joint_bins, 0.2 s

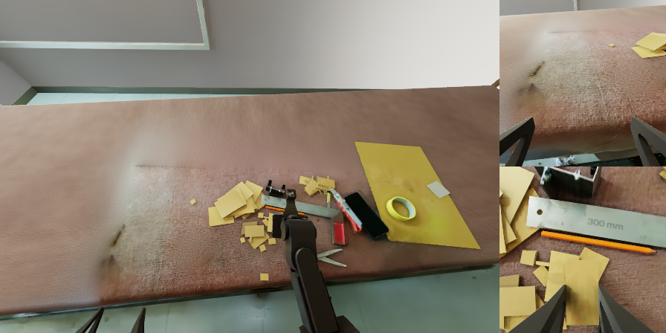R joints -40 -1 14 -61 -8 -15 77, 607 -140 42, 40 2 -92, -4 -100 -5, 32. L joints -16 -13 9 115 14 -4 -31, 376 291 76, 94 -1 -35, -2 -100 -3, 99. Camera 426 -17 658, 55 -2 -84, -1 -100 1

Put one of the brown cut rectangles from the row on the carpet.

130 130 144 119 115 135 131 69 128 128 128 128 128 128 128 253
